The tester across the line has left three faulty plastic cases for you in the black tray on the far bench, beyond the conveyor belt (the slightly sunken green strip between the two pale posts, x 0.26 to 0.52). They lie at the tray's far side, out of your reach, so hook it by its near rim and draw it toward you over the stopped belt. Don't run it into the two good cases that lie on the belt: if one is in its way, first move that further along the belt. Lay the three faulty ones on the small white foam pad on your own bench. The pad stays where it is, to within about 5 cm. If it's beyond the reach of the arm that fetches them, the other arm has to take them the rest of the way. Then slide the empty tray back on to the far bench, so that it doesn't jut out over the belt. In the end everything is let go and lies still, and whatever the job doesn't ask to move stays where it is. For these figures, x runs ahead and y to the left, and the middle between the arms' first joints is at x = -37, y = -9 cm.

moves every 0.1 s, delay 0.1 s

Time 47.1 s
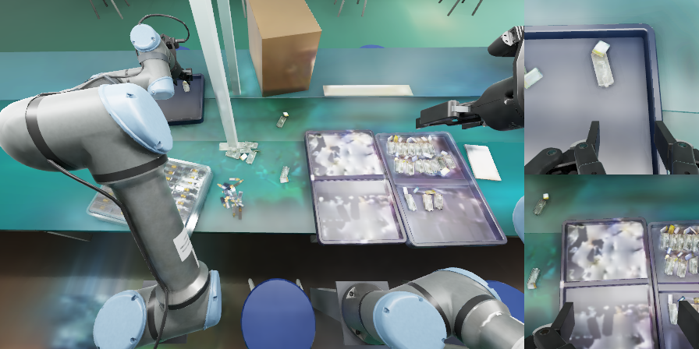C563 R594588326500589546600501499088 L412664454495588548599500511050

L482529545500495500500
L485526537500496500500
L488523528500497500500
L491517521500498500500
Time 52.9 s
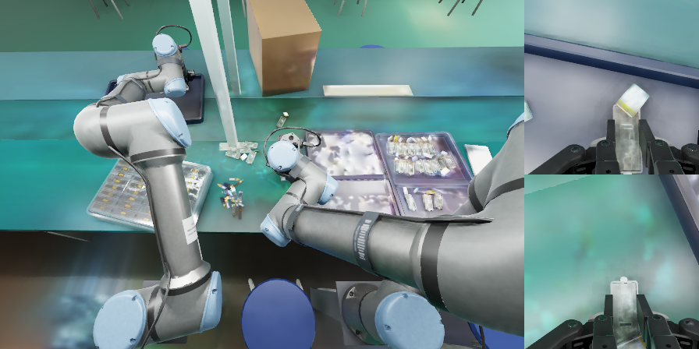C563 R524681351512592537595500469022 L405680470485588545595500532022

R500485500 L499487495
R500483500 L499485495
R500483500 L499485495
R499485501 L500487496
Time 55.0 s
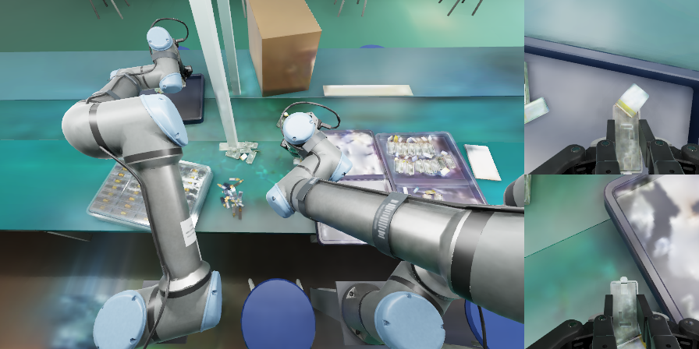C563 R549672371521592534585500448022 L404674468485588545595500532022

R610497555499525500490
R627497551499527500490
R643498542500529500490
R656498529500529500490
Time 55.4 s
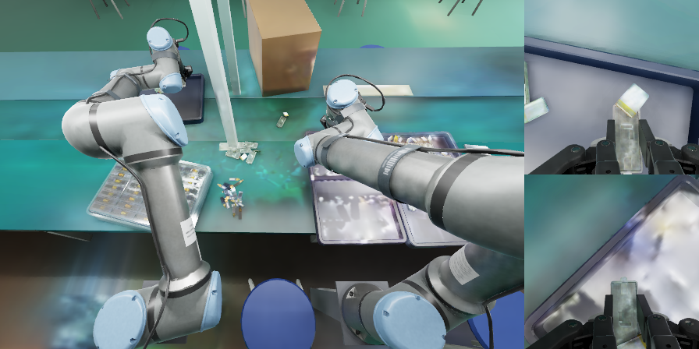C563 R588671387529592526566500425022 L404674468485588545595500532022

R604500514500519500490
R609500504500519500490
R623501493500521500490
R611500493500519500490
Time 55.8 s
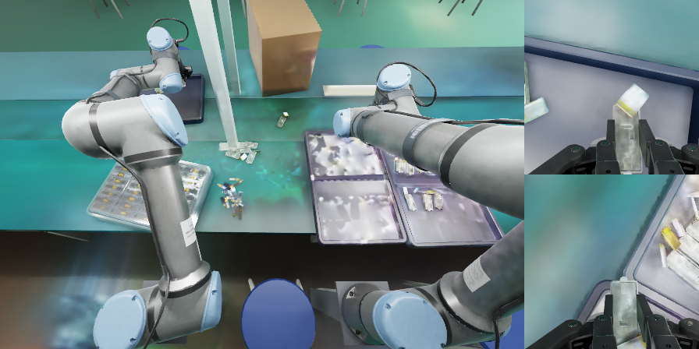C563 R633671390535592517543500410022 L404674468485588545595500532022

R608502482499518500490
R617502470500520500490
R606502472500518500490
R596502464500517500490
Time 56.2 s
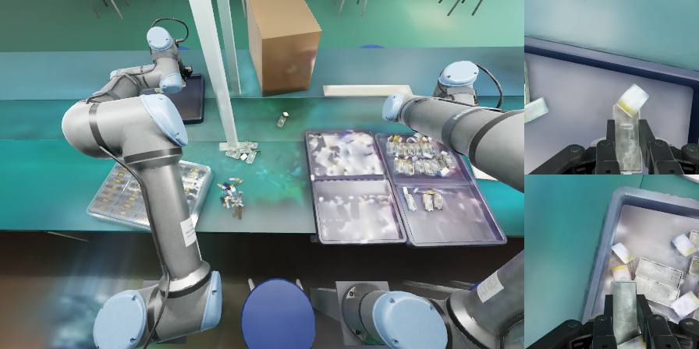C563 R675671381538592508519500402022 L404674468485588545595500532022

R599503455500517500490
R629503434500522500490
R607504435500519500490
R584503442499516500490
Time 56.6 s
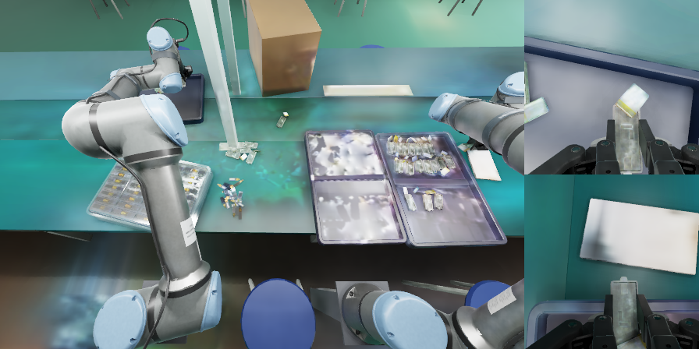C563 R712671363539592499497500400022 L404674468485588545595500532022

R562503454500512500490
R537502470500507500490
R516502487
R504501498
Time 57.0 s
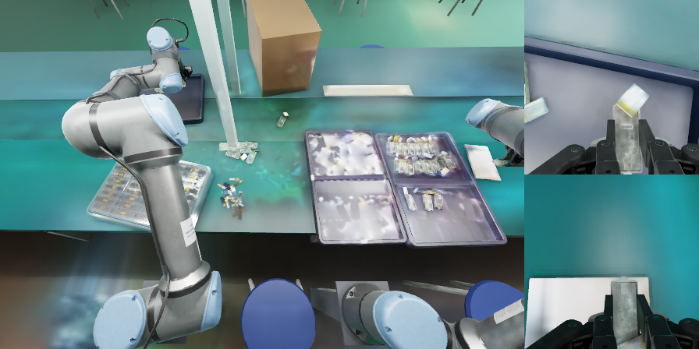C563 R728672350539592495486500401022 L404674468485588545595500532022

hold
hold
hold
hold
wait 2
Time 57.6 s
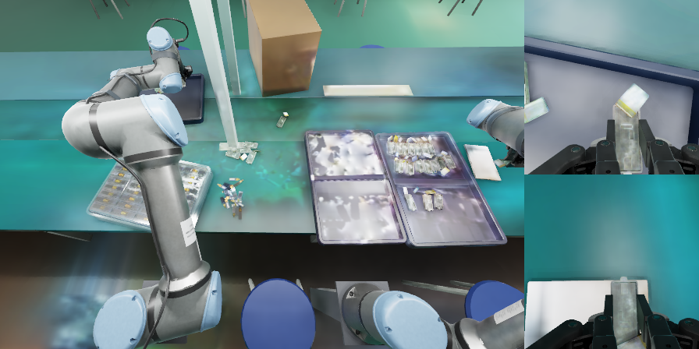C563 R728672350539592495486500401022 L404674468485588545595500532022

hold
L501499498
L503495493
L506489486500502500490
L510480478501504500490
L514476470500505500490
L516472461500505500490
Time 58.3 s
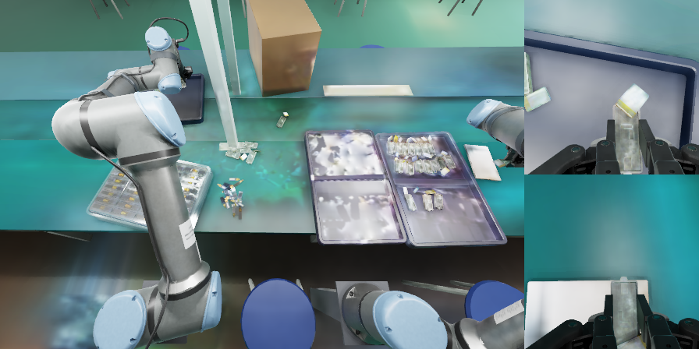C563 R728672350539592495486500401022 L407670460486588545596500528022

L518470454500506500490
L522469445500507500490
L524470437500508500490
L527473429500508500490
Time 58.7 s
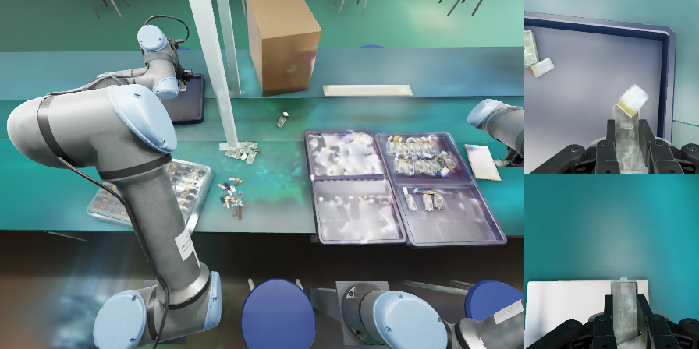C563 R728672350539592495486500401022 L415660442490589545598500521022

L528476423501509500490
L530480417500509500490
L530484413500509500490
L531489410500508500490
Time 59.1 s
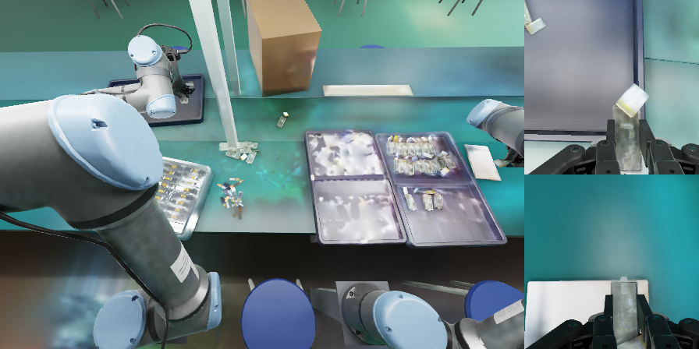C563 R728672350539592495486500401022 L425653412495589546600500510022

L531494409501508500490
L530499410501508500490
L529505413501508500490
L527509417501508500490
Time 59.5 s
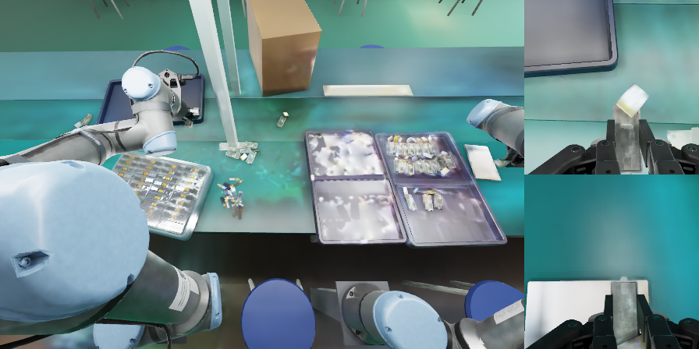C563 R729672350539592495486500401022 L436652380500588547600500500022

L525512423501507500490
L522513431501507500490
L519513441501505500490
L516512452500504500490
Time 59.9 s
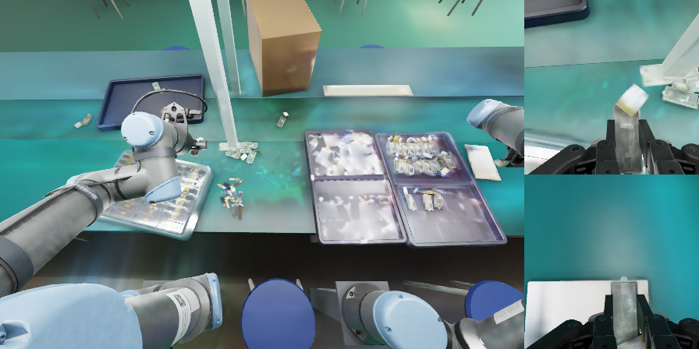C563 R729672350539592495486500401022 L445657352504588548600500491022

L511510464500503500490
L507506478
L503503490
L501500498
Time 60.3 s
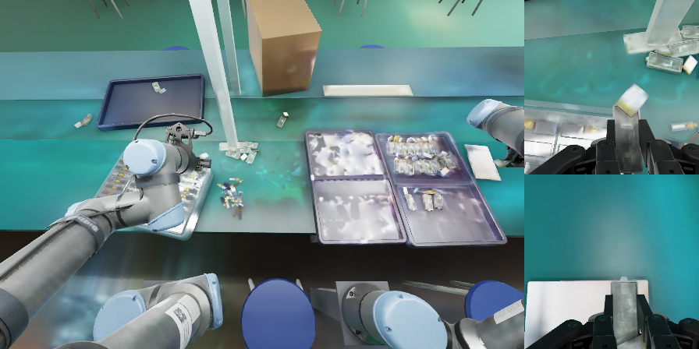C563 R729672350539592495486500401022 L447659345506588547599500488022

hold
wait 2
L505501501
L517502507500502500490
L536504515499503500490
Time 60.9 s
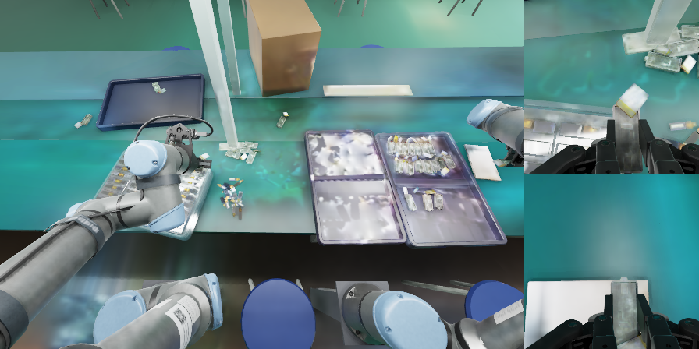C563 R729672350539592495486500401022 L449660345506588547599500488022

L556507522499505500490
L575512524499506500490
L590518521500507500490
L602522514500507500490
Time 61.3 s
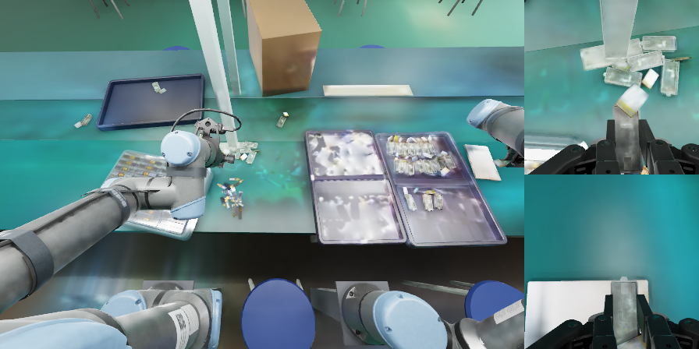C563 R729672350539592495486500401022 L479665354510588546598500480022

L607526505500507500490
L606528496501507500490
L594528488501506500490
L576523485501505500490
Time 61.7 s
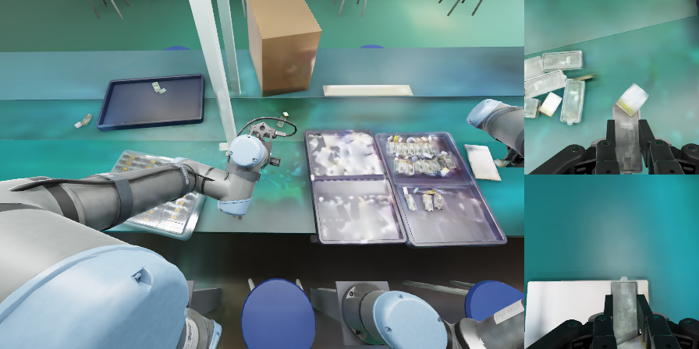C563 R729672350539592495486500401022 L511674353513588546596500472022

L549515488501503500490
L522507495
L505502499
hold
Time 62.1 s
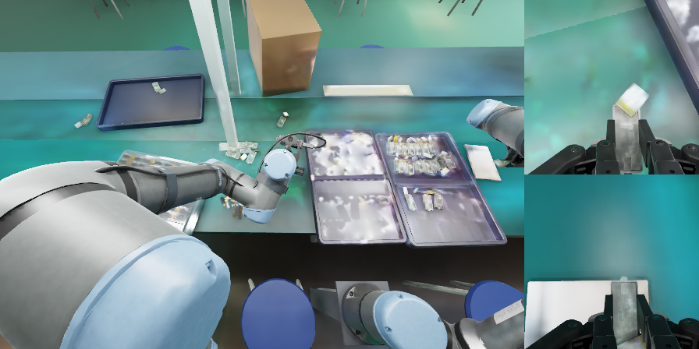C563 R729672350539592495486500401022 L524677350514588546595500470022

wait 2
R499506499 L500503501
R498512498 L500507501
R497517497 L500511501
R496517497 L500511500
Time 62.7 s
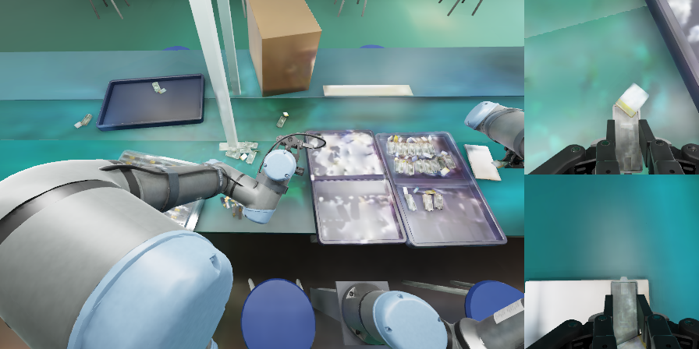C563 R728675350539592495486500401023 L524679350514587546595500470022

R497512498 L500508499
R497512498 L500508499
R497514499 L499509499
R496518498 L499512499
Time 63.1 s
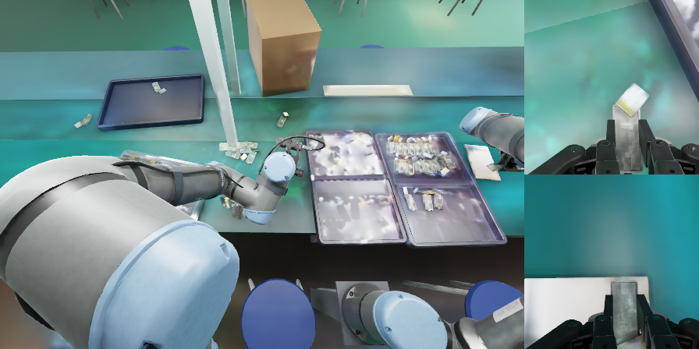C563 R727680349539592495486500401023 L524682350514588546595500470022

R496517498 L500511499
R497512498 L500508500
R498509499 L500507500
R499508500 L500508500
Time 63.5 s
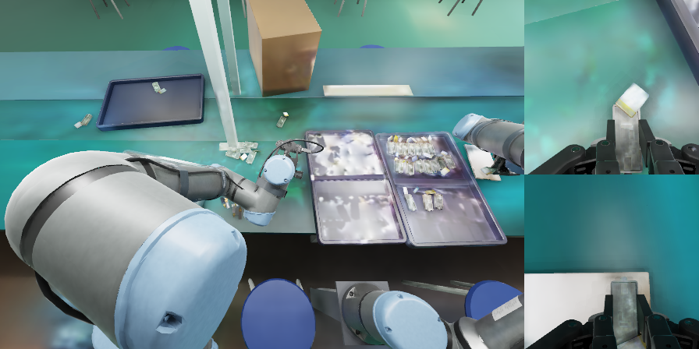C563 R727684348539592495486500401023 L524685350514588546595500470022

R499508500 L500508499
R499506500 L500507499
R499503500499500500516 L500503499499500500515
R499502500499500500516 L500502499499500500515
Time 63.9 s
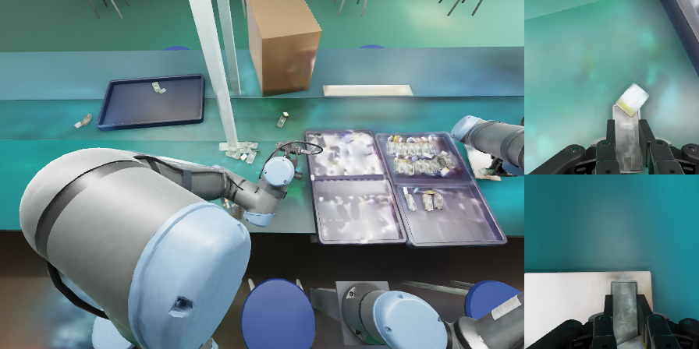C563 R727686348539592495486500401023 L524687350514588546595500470022

R499501500500500500516 L500500499499500500516
R499500501500500500510 L500499501500500500511
R499494500 L500493501
R499488500 L500487501
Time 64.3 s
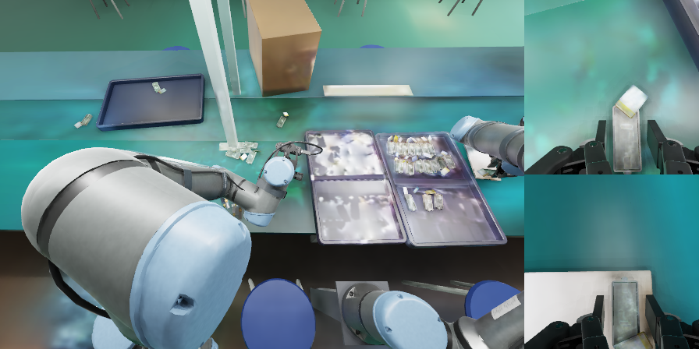C563 R726686348539592494486499401038 L524687350514588545595500470038

R500483501 L500483500
R500481501501500500512 L500486500500500500512
R500481501501500500512 L500488500500500500512
R500480501501500500512 L500490500500500500512
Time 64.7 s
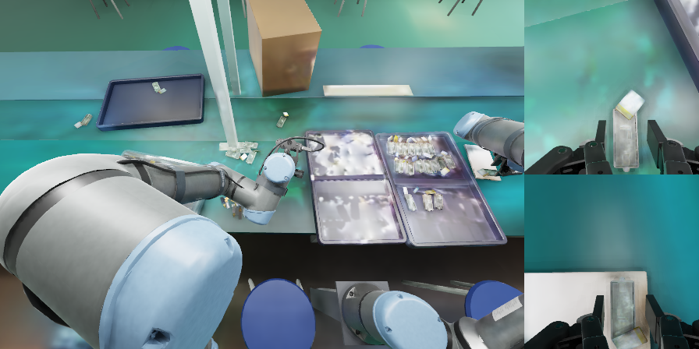C563 R726681348538592494486499401049 L524682350514588545595500470049

R501481501 L500490500
R501481500 L500490500
R501481500 L500489500
R501484500 L500491500
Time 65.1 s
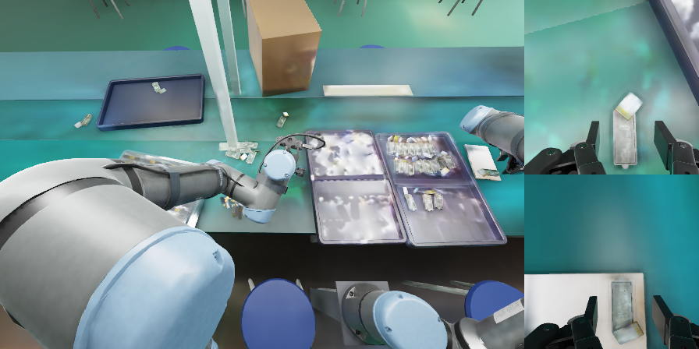C563 R726675348538592494486499401050 L524679350514588545595500470050

R500490501 L500495501
R500496500
R500497500
R500497500
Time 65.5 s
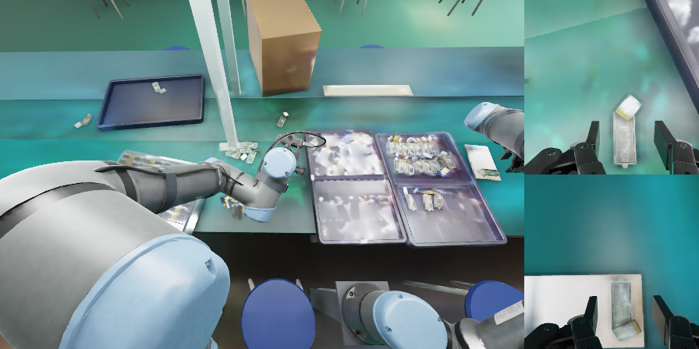C563 R726673348538592494486500401050 L524677350514588545595500470050

R500498500
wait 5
L491498503
L465491510500497500500
L429483517500494500500
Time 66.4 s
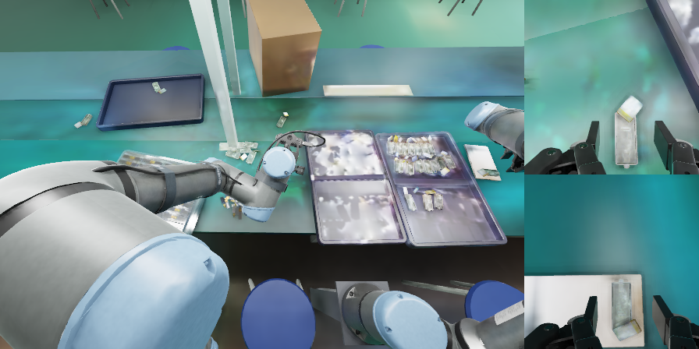C563 R726672348538592495486500401050 L516675352513588546596500472050

L398476518499491500500
L380475512499490500500
L375475501500489500500
L382480490501489500500
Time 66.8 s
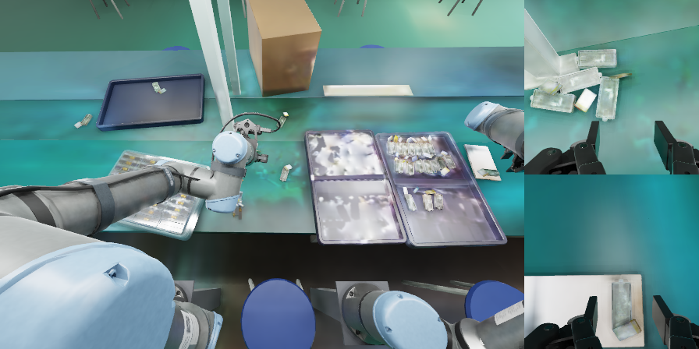C563 R726672348538592495486500401050 L480668356508588546598500482050

L400485482501490500500
L424491480500491500500
L453495484500494500500
L479499492
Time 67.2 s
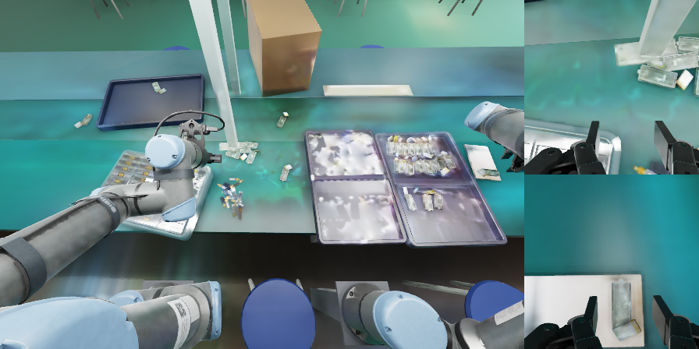C563 R726672348538592495486500401050 L449663350503588548600500494050

L496501497
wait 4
L499500502
L495498511
L490494525500498500500
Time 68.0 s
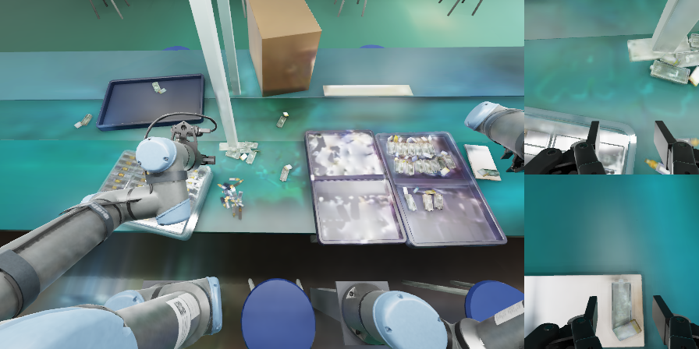C563 R726672348538592495486500401050 L448663350503588548600500494050

L484491539500496500500
L479489551500494500500
L474488562500493500500
L469488571499492500500
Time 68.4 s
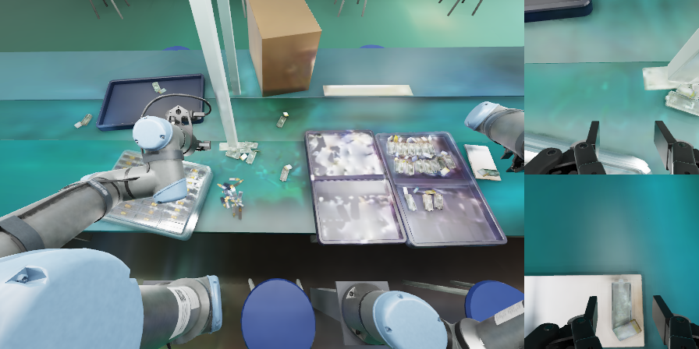C563 R726672348538592495486500401050 L441659367500588548600500500050

L464490578499491500500
L459492582499491500500
L455495585500490500500
L452498587500490500500
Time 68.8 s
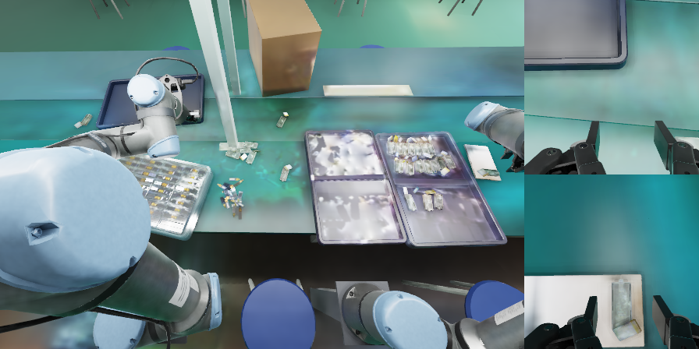C563 R726672348538592495486500401050 L427656396495588547599500512050

L449502587500489500500
L447506585500489500500
L445510581500489500500
L445514576500489500500
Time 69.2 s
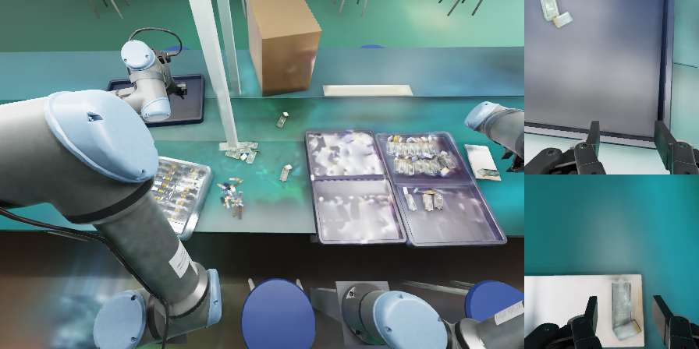C563 R726672348538592495486500401050 L408657427488588546597500525050

L445518569500490500500
L446520563500490500500
L449522555500490500500
L452523548500490500500
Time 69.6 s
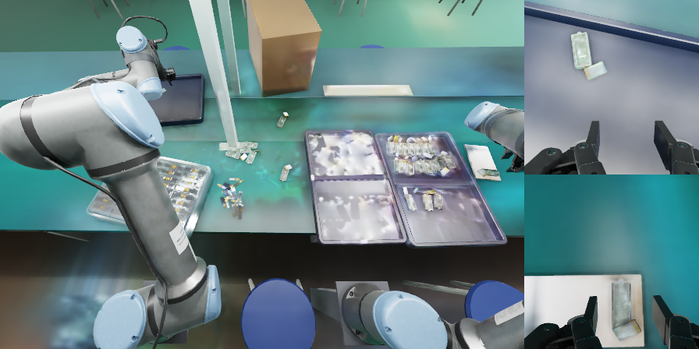C563 R726672348538592495486500401050 L389664451482588544593500537050

L457523540500491500500
L461522533500493500500
L467520526500494500500
L473517519500495500500
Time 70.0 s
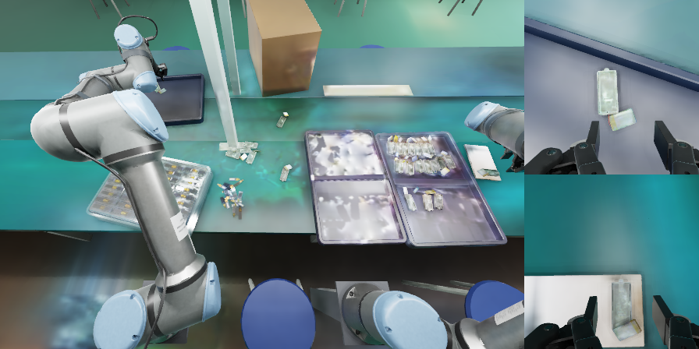C563 R726672348538592495486500401050 L374671464478588543589500546050

L480513513500496500500
L488508508
L494504503
L498501501
